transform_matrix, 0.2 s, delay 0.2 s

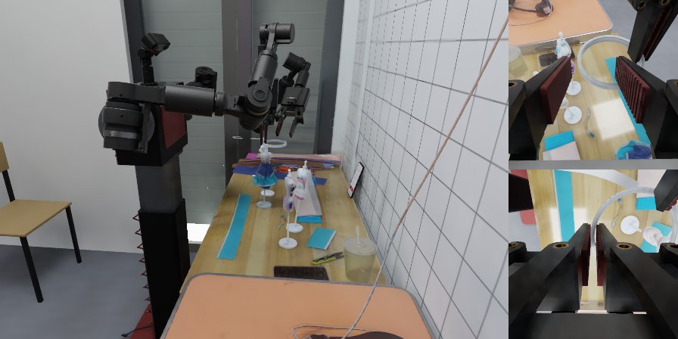R 365 -63 330, 0 0 -100, 100 -1 0, 5. L 439 -28 353, -22 -78 -59, -96 27 0, 43. Camera 448 -1217 640, -9 93 -34, 99 10 0
right matrix: 0.006 1.000 -0.002 0.365 1.000 -0.006 0.004 -0.063 0.004 -0.002 -1.000 0.330; gripper: 0.005
left matrix: -0.161 -0.962 -0.222 0.439 -0.563 0.274 -0.779 -0.028 0.811 0.000 -0.586 0.353; gripper: 0.043

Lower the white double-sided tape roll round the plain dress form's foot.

right matrix: 0.006 1.000 -0.003 0.365 1.000 -0.006 0.004 -0.062 0.004 -0.003 -1.000 0.330; gripper: 0.000
left matrix: -0.153 -0.964 -0.216 0.443 -0.554 0.265 -0.789 -0.044 0.818 -0.001 -0.575 0.352; gripper: 0.045
